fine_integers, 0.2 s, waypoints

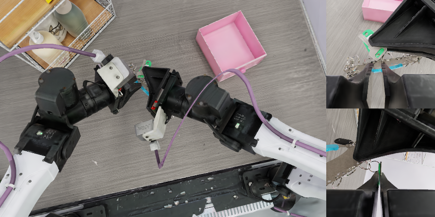R 329 6 226, 56 76 -34, 28 21 94, 4. L 320 37 203, 37 -86 -36, -92 -40 1, 12. Camera 141 5 764, 18 -4 -98, -22 -98 0
32872,624,22596,8414,21901,15899,388,32040,3722,20332,18211,-11825,12466,1151

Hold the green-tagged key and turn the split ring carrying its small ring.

33005,481,22698,8408,21884,15920,0,32011,3706,20339,18192,-11809,12478,1137
